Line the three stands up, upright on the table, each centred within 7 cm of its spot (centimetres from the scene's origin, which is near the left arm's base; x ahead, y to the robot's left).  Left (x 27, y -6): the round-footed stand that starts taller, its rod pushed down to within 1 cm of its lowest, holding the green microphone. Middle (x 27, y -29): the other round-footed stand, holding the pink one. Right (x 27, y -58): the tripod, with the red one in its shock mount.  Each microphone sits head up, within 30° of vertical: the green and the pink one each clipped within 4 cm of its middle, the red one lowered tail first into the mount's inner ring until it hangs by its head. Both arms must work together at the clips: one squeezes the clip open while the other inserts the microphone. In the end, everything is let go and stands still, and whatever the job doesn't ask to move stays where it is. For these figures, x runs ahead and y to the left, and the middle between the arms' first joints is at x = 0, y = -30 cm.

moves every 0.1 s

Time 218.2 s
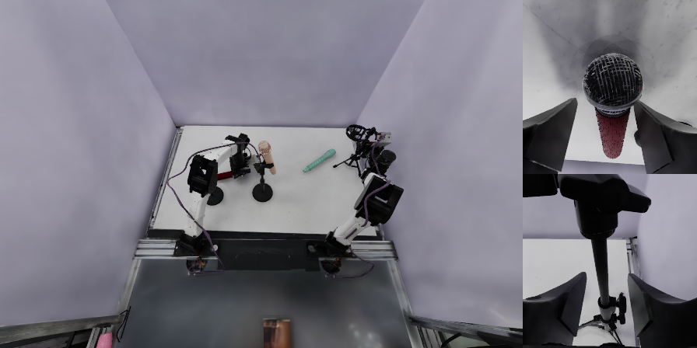C559 R629689412501502600600501499050 L463736395506600500522499402066

R499500502500501499460 L498508492
R499499501501501499477 L498508491
R499499501501501499482 L497508491
R499499500500501500492 L498506493
R499499500500501500492 L499502496
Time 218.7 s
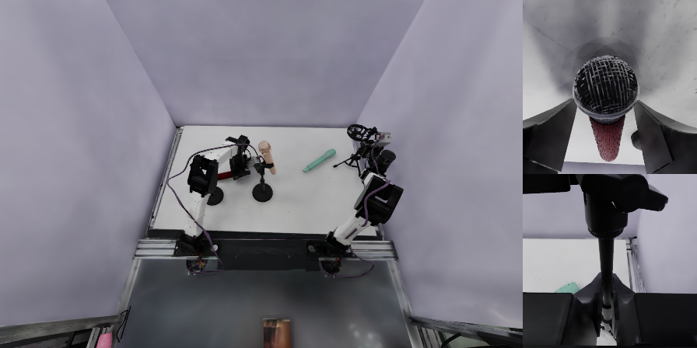C559 R629689412502502600600501498009 L462738394505600499523497403066

R499499500500501500492
R499496500
R499493500
R499482500
R499471500
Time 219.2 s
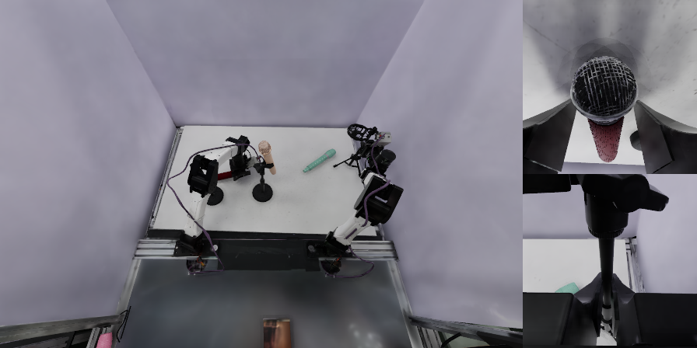C559 R629689412502502600600501498009 L462739393505600498523497403066

R498466499
R497462498
R497464498504499497492
R497465500506499496492
R497466500508499495492
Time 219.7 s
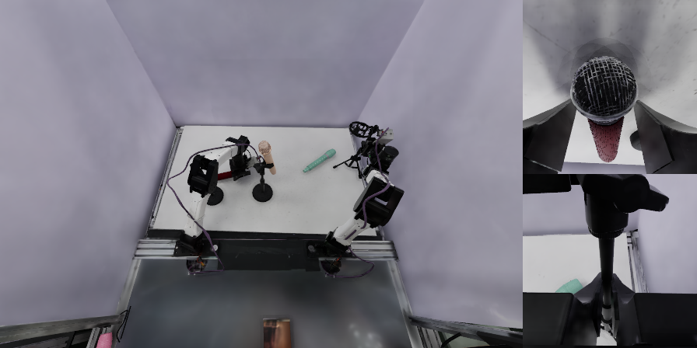C559 R629688412503509600600505497009 L462739393505600498523497403066

R497466500508499495492
R497466500508499495492
R497466500508499495492
R497467500508499495492
R498471501508499495492
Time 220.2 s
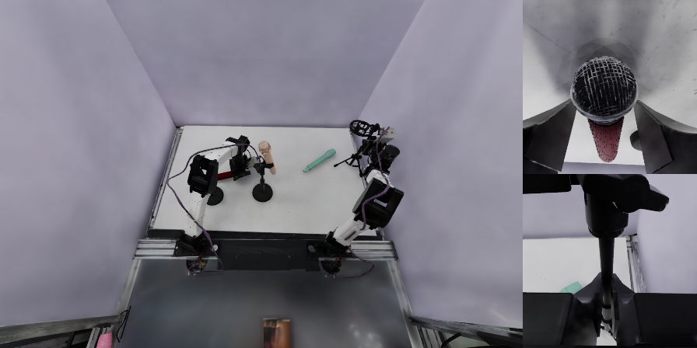C559 R629683412503506600600503497009 L462739393505600498523497403066

R499480502506499497492
R500491502503499498492
hold
R500503501
R500503501
R500503501
R500504501
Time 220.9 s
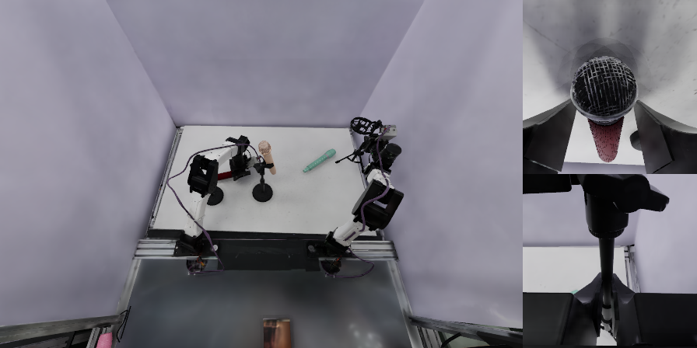C559 R629678412502501600600500498009 L462739393505600498523497403066

R501504501
R501503500
R501503501
R501503501
R501503500
R501504500
R501505500
R501505500
R501504500
R501504500
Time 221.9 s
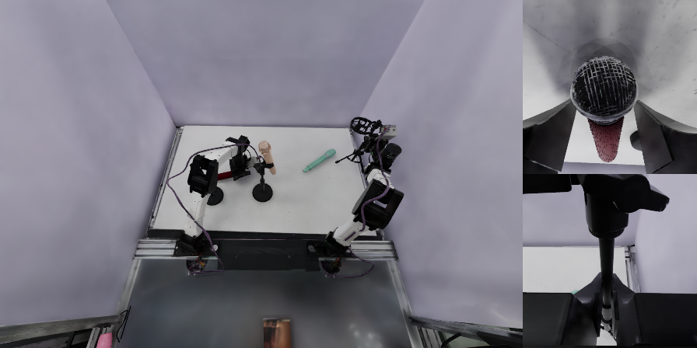C559 R629678412502501600600501498009 L462739393505600498523497403066

R501503500
R501502500
hold
hold
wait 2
R497498497 L500499500500500500460
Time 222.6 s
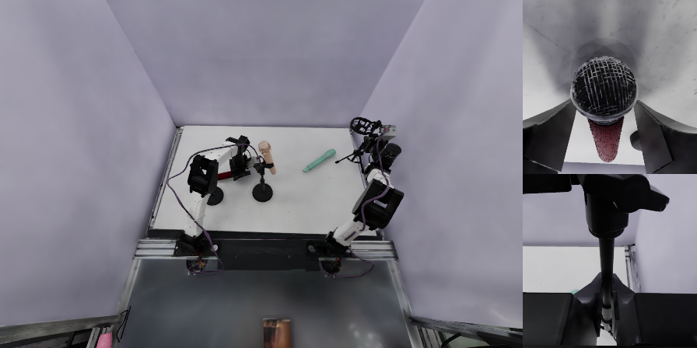C559 R629679412502502600600501498009 L462739393505600498523497403061

R493497495 L500499500500500500460
R484496489 L500499500500500500460
R475495483501499500492 L500499501500501500462
R462494474 L500499501500501500462
R454490469 L500500500500501500462
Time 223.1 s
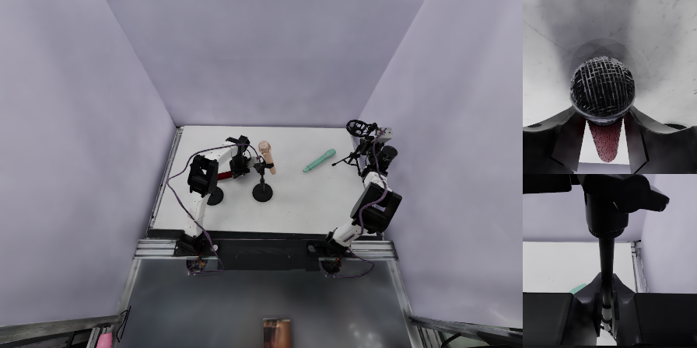C559 R624680410501503600600501499009 L462739393505600498523497403039

R447487464 L500496501
R442487460501500499492 L500493500
R439492456 L500481501
R439499455 L500470501
R440506455497502502492 L501465503
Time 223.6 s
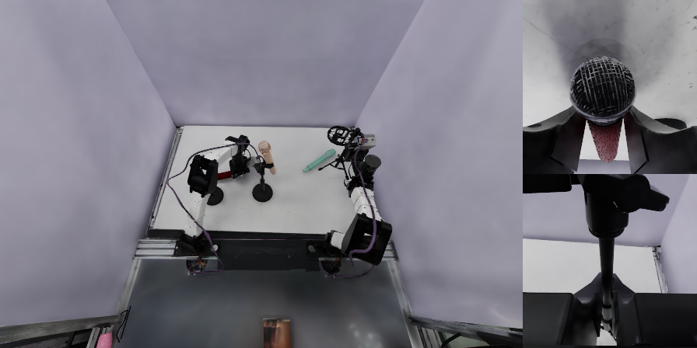C559 R597671394495497600600498505009 L462736393504600497523496403039

R441512456495503502492 L502465504
R444517457494504503492 L501474502
R446519458493505502492 L500484501
R449522457493504502492 L500490500
R453525457492504501492 L500492502
